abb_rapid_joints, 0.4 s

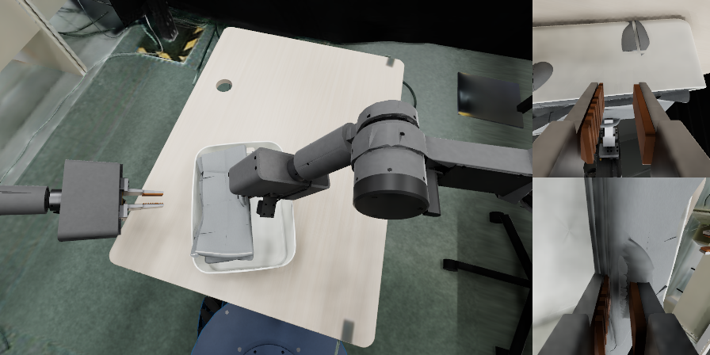R joints 22 84 -85 -97 -53 72, 462 45 135, 3 57 -82, -10 82 56, 9. L joints -1 16 -99 31 -41 108, 461 229 106, 17 -84 -52, 98 14 10, 17. Base. Head 0 67. Camera 301 0 595, 39 1 -92, 0 -100 -1
T_ROB_R: MoveAbsJ [22.5,84.0,-85.1,-96.5,-53.2,72.3], vmax, fine, tool0;
T_ROB_R: g_MoveTo 9.0;
T_ROB_L: MoveAbsJ [-0.5,16.4,-99.3,30.5,-41.1,108.2], vmax, fine, tool0;
T_ROB_L: g_MoveTo 17.0;
Set_base [0.0,0.0,0.0];
Set_head [-0.1,66.9];

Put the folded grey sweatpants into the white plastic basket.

T_ROB_R: MoveAbsJ [20.3,90.9,-78.8,-105.7,-70.3,73.9], vmax, fine, tool0;
T_ROB_R: g_MoveTo 0.0;
T_ROB_L: g_MoveTo 17.4;
Set_base [0.0,0.0,-0.1];
Set_head [0.0,67.0];
